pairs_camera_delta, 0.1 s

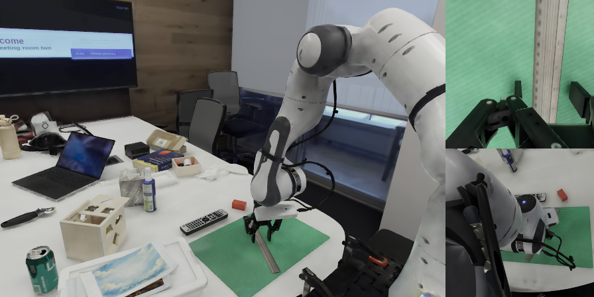R 139 326 1013, -2 94 34, -98 5 -19, 55. Camera 662, 2 -94 -34

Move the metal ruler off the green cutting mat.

position x=-1 y=+6 z=+3 rotation rx=+0.2 ry=-0.1 rz=+0.1 grip=+1
